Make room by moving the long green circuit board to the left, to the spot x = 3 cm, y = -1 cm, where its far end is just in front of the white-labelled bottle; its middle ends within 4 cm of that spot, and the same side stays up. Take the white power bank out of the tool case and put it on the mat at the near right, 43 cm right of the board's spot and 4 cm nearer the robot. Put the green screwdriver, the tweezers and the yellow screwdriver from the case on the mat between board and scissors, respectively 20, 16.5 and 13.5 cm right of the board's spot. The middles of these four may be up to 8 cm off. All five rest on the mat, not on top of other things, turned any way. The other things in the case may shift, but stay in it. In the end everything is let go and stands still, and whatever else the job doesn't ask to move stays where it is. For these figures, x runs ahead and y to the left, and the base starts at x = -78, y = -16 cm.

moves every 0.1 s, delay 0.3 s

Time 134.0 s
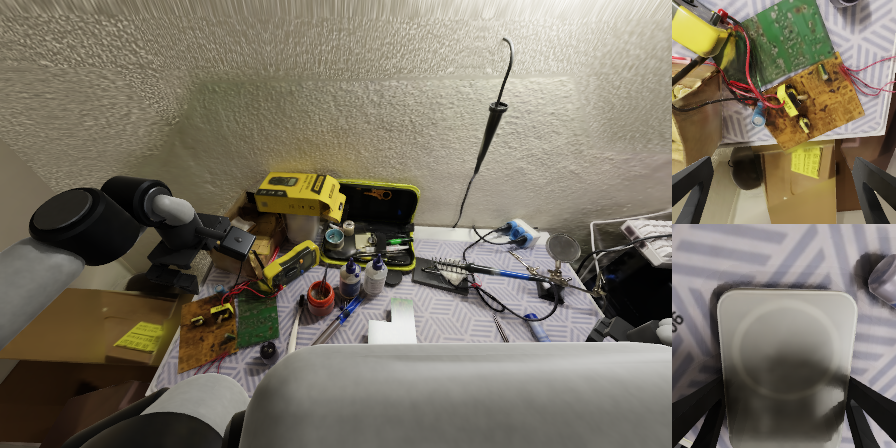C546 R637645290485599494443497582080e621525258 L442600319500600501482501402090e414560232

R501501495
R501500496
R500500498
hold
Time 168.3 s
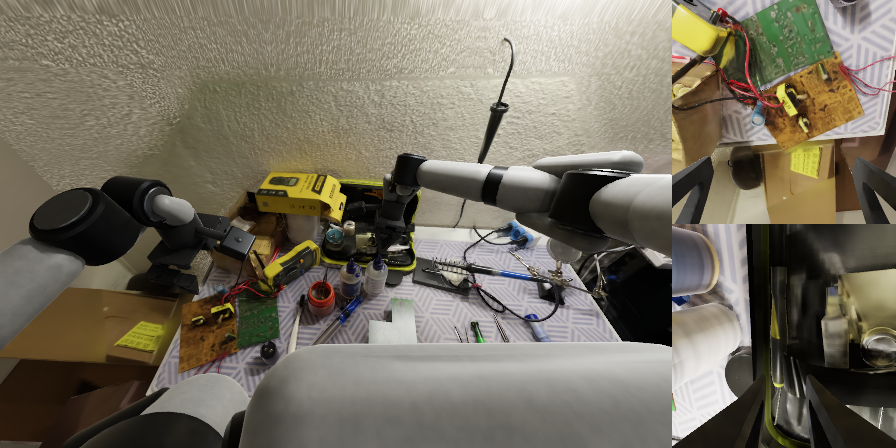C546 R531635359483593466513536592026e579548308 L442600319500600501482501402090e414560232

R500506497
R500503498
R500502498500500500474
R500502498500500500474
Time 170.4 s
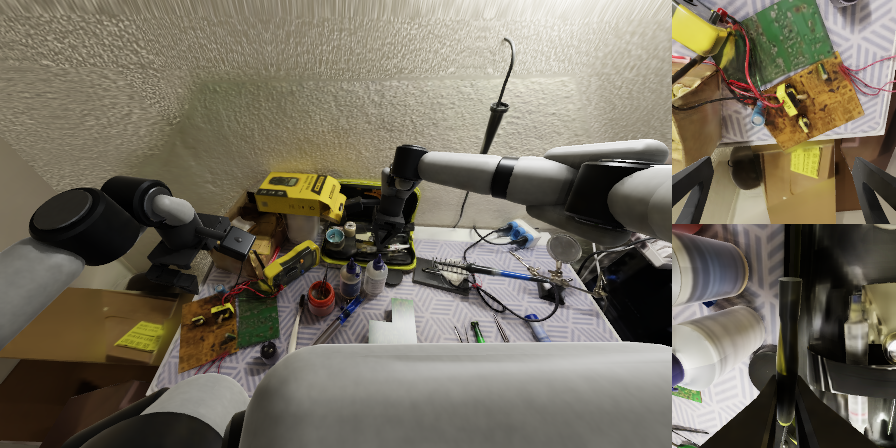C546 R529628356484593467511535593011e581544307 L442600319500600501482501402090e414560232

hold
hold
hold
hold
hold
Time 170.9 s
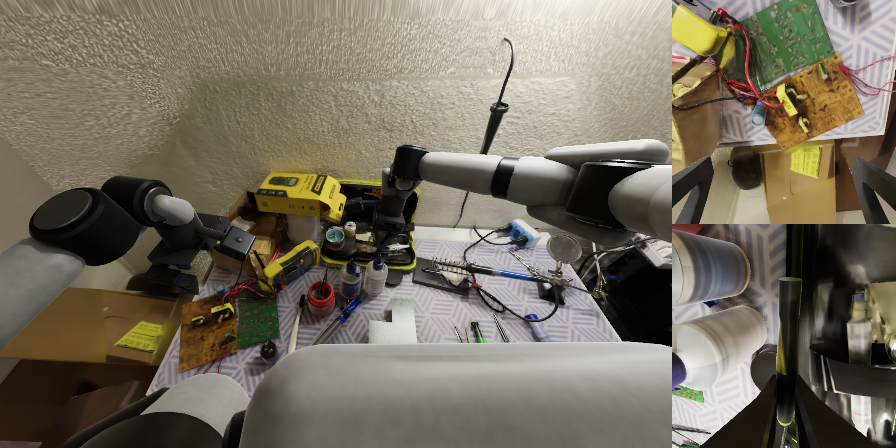C546 R529628356484593466512536593011e581544307 L442600319500600501482501402090e414560232

R506482497501492501490
R512466495503484503490
R517458495505480504490
R519460494506481503490
R520469486505481503490
R519475481504480503490
R521481476504481502490
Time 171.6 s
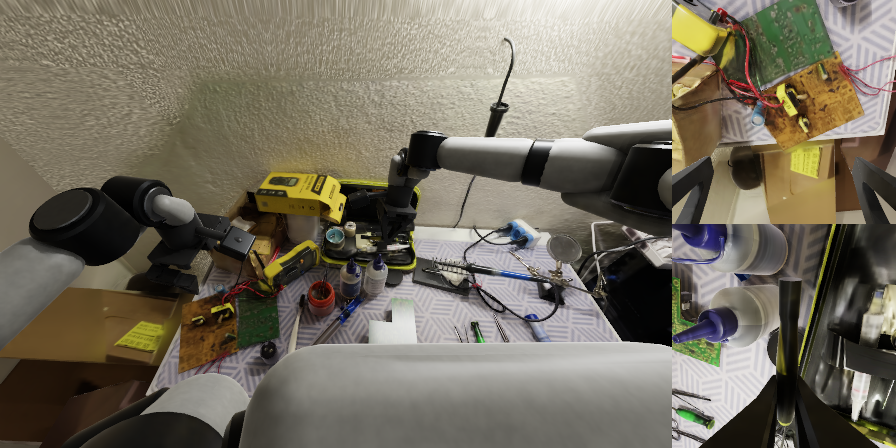C546 R532619353486593465493534594011e588537304 L442600319500600501482501402090e414560232

R521485473505481502490e522473475
R520492471505482503490e520476474
R520495472505483503490
R514496481504488502490
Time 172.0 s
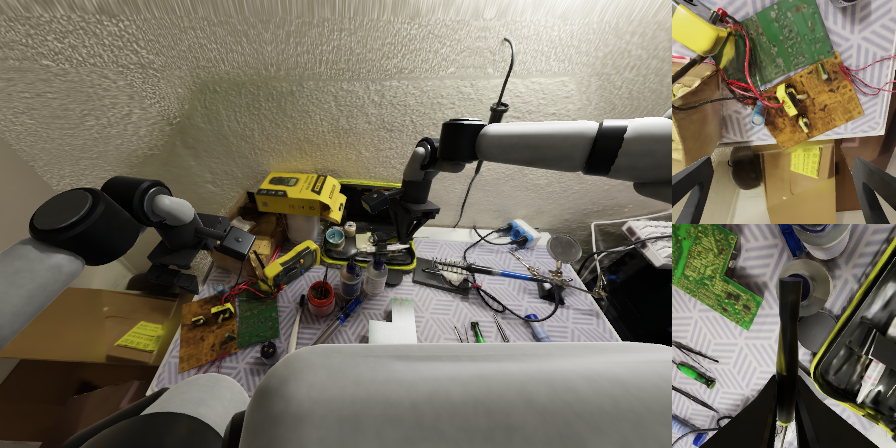C546 R539608344491594467466529590011e598527297 L442600319500600501482501402090e414560232

R514498479504489502490
R514499475505486503490
R513499476503487502490
R515500478503488502490
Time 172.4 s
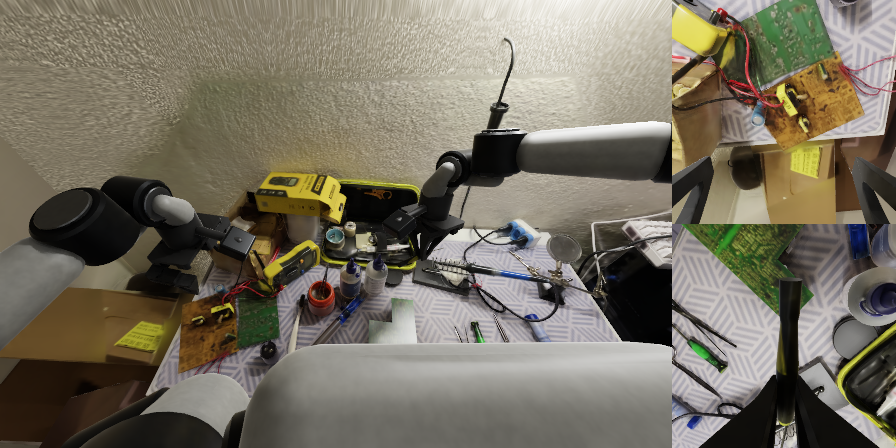C546 R546607332495595469445524580011e605520287 L442600319500600501482501402090e414560232

R515500475505485503490
R512499478504488502490
R513502479503487502490
R513502478505483503490
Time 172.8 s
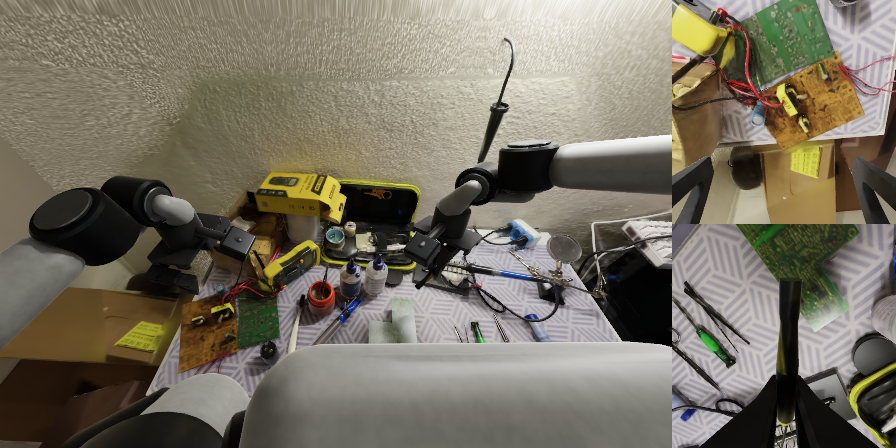C546 R551607321497596473428517568011e610516278 L442600319500600501482501402090e414560232

R513506472505480504490
R514509474504481504490
R512514478504482504490
R512520477504484503490
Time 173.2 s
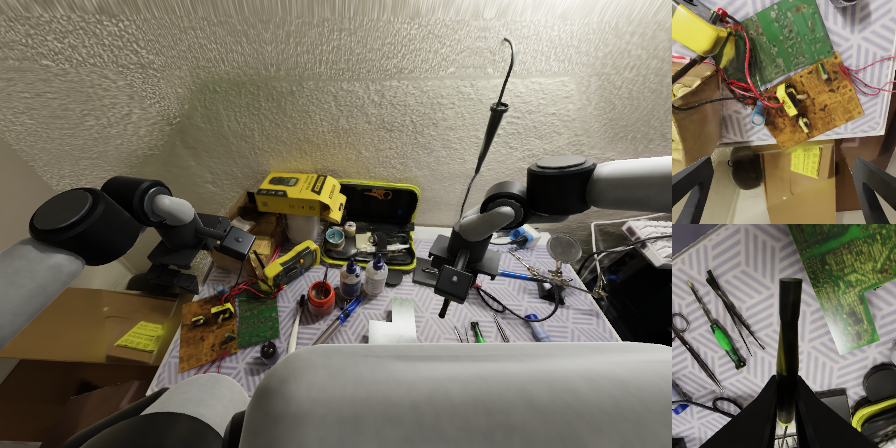C546 R555608312499597476416513554011e613513271 L442600319500600501482501402090e414560232

R509518480502488502490
R505524485502487503490
R503531492503484504490
R502527492501487503490
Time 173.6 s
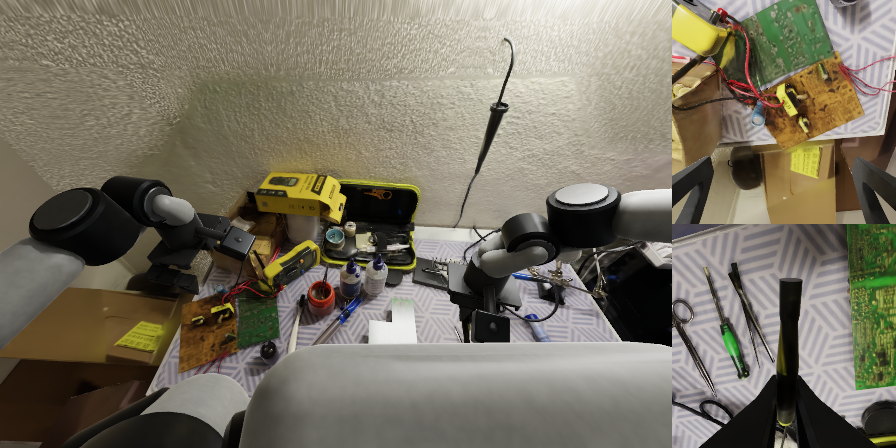C546 R561614302501598483405506531011e615513264 L442600319500600501482501402090e414560232

R501529492500489502490
R500530496502489502490
R501530495501490502490
R499524494500494502490
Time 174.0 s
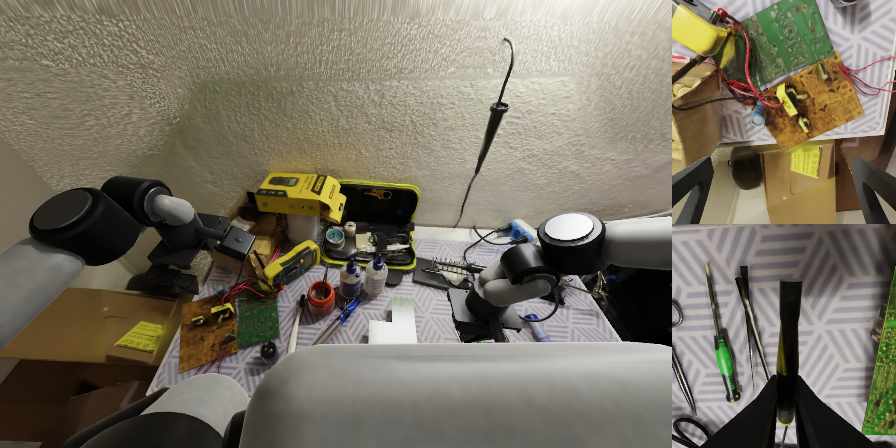C546 R563625298500599485401503515011e615516266 L442600319500600501482501402090e414560232

R499520498500497501490
R499517498
R499514498
R499511499
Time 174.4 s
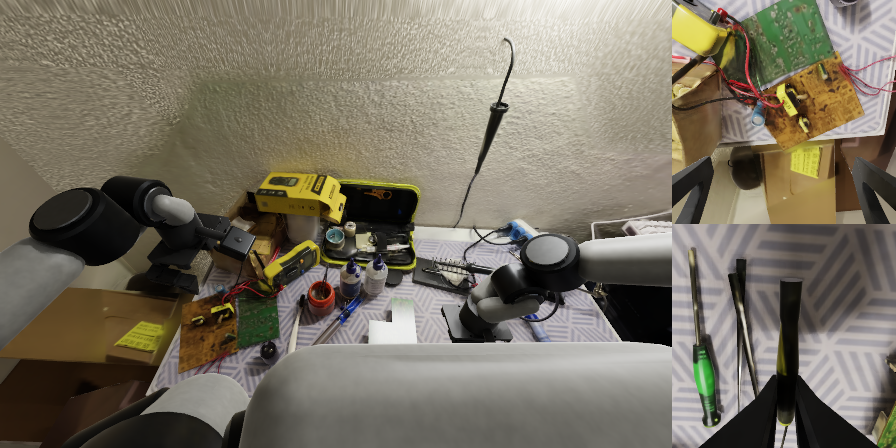C546 R563636297500599488400500502011e615523271 L442600319500600501482501402090e414560232

R499508499
R500508500
R500508500
R500509500
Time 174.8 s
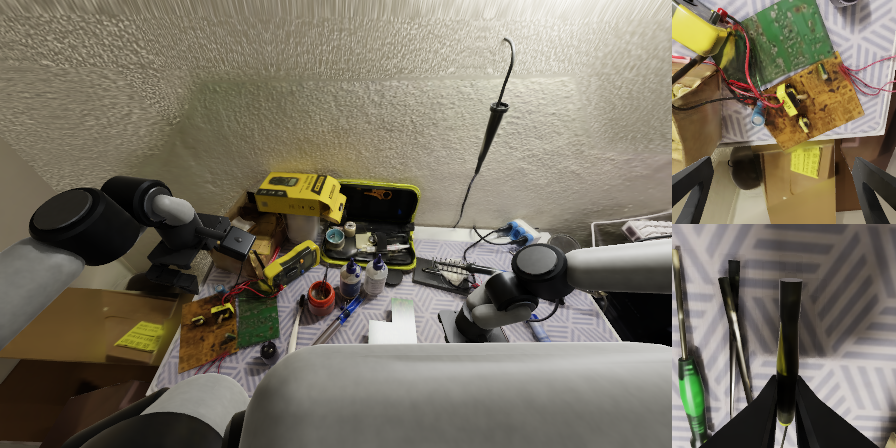C546 R563640296500599487400500502011e614526273 L442600319500600501482501402090e414560232

R499509500
R499506500
R499503500500500500516
R499501501500500500516
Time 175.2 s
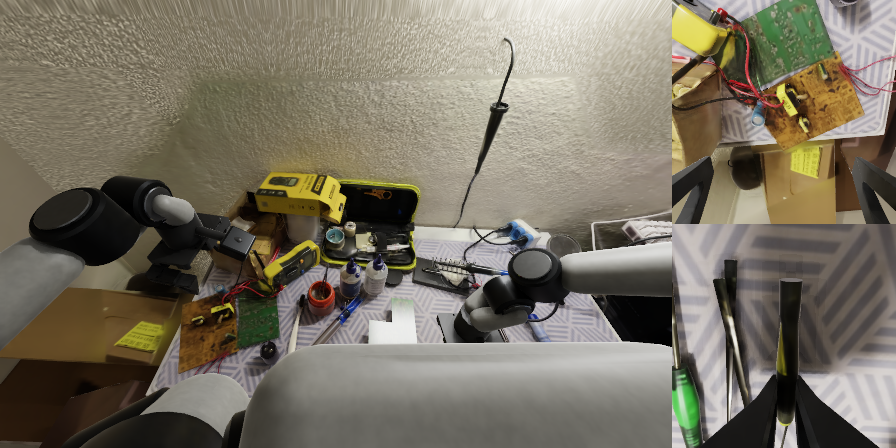C546 R563643296500599487400500502011e614528274 L442600319500600501482501402090e414560232

R499500500500499501514
R500501500
hold
hold
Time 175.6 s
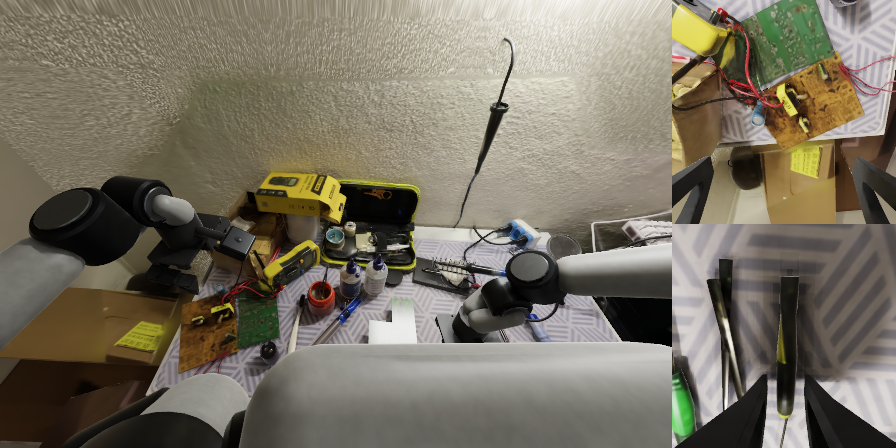C546 R563644296500599487400500502024e614529275 L442600319500600501482501402090e414560232

hold
hold
hold
hold
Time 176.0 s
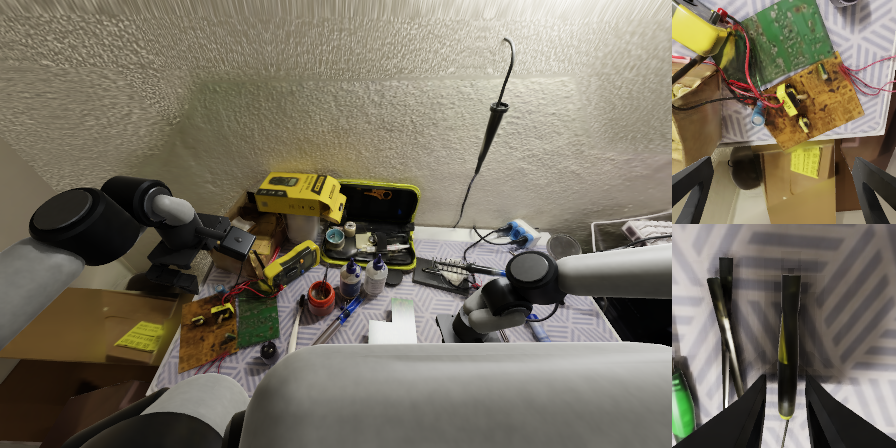C546 R563645296499599487400500502025e614529275 L442600319500600501482501402090e414560232

hold
R500476500
R500454500
R501438504501501499540
R505438506502501498540
R504437505502501499540
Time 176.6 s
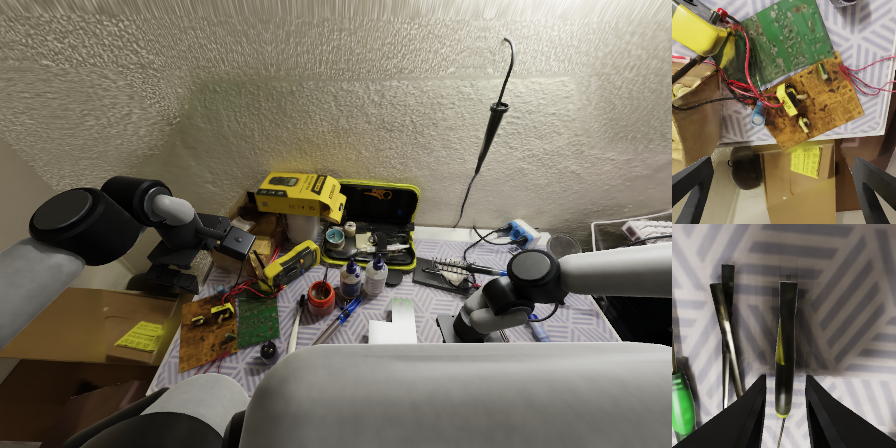C546 R562641295499599486400499500025e614526273 L442600319500600501482501402090e414560232

R502437505502501499531
R502461504502501499520
R501485503501501500508
R501498499
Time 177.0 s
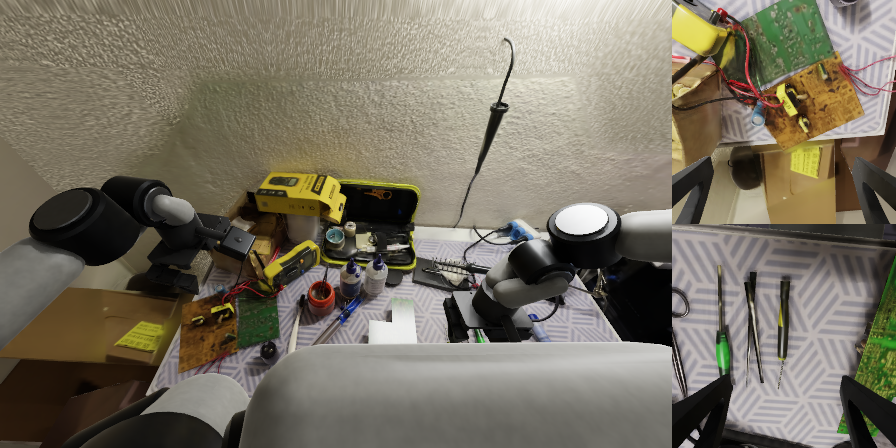C546 R563617295499599486400499501076e615513262 L442600319500600501482501402090e414560232

R502499499
hold
hold
hold
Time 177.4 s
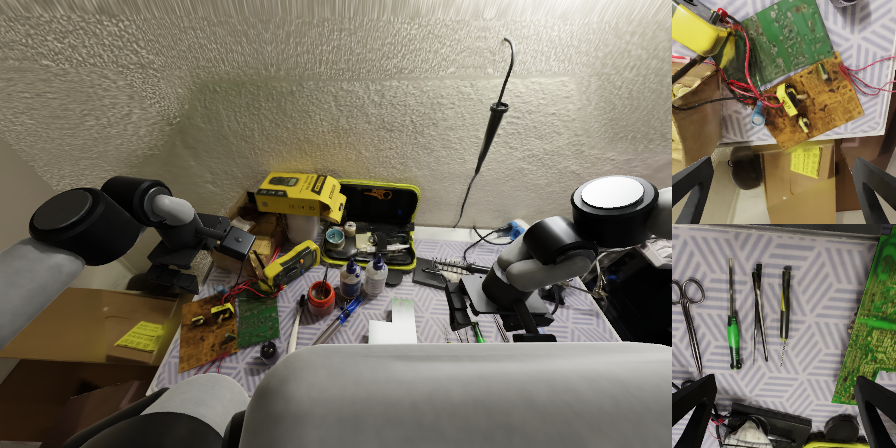C546 R563610297500599488400500501089e615509258 L442600319500600501482501402090e414560232

hold
hold
hold
hold
hold
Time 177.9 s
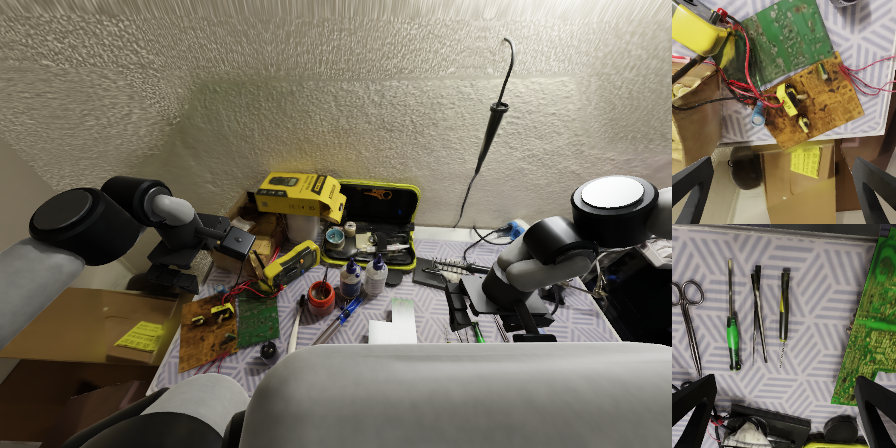C546 R563610296499599487400499501089e615509258 L442600319500600501482501402090e414560232

hold
hold
hold
hold
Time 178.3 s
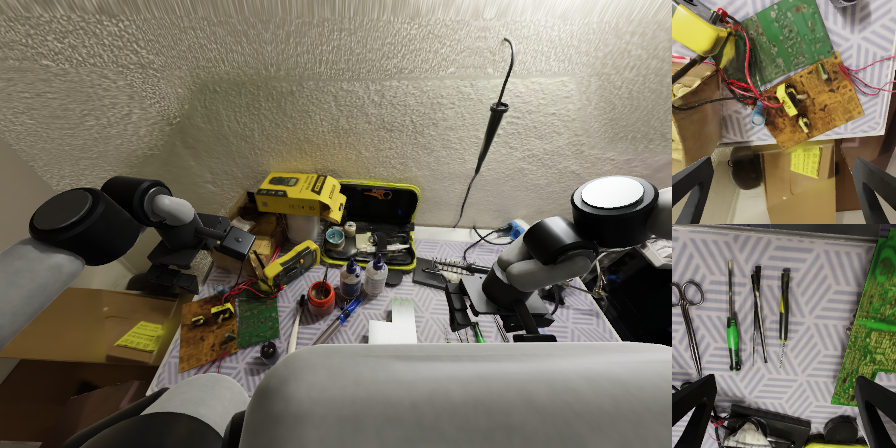C546 R563610296499599487400499501089e615509258 L442600319500600501482501402090e414560232

hold
hold
hold
hold
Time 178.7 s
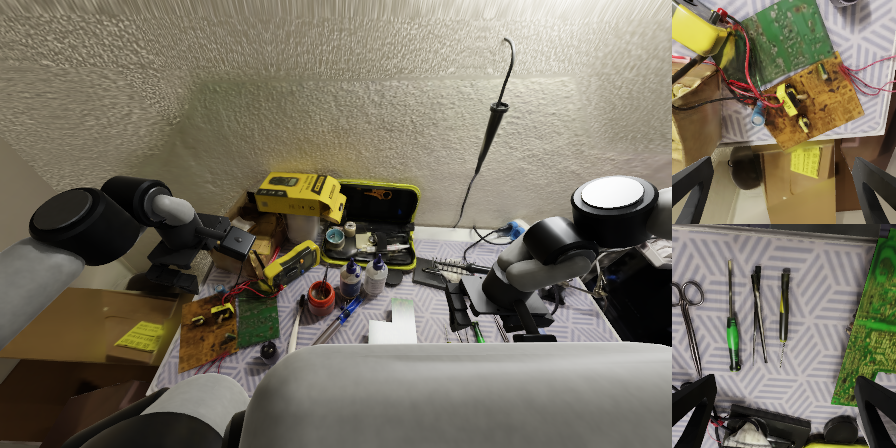C546 R563610296499599487400499501089e615509258 L442600319500600501482501402090e414560232

done
